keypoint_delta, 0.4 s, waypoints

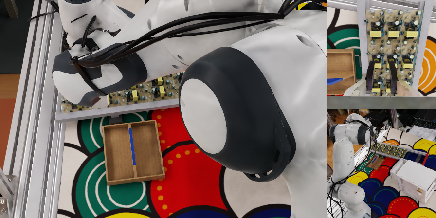R -134 794 570, -2 99 11, -18 -11 98, 22. Camera 892, 2 84 54, 100 -2 0

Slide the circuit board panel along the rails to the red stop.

R408501504499499504501500495
